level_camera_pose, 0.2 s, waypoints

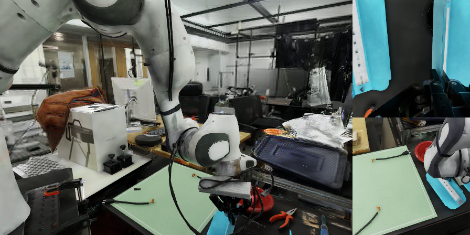R 168 457 505, 11 99 -7, -88 13 45, 7. Camera 552, 0 23 97, 100 2 0
R542614376511599493412513545007

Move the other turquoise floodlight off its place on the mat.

R545620376512599493411514544000
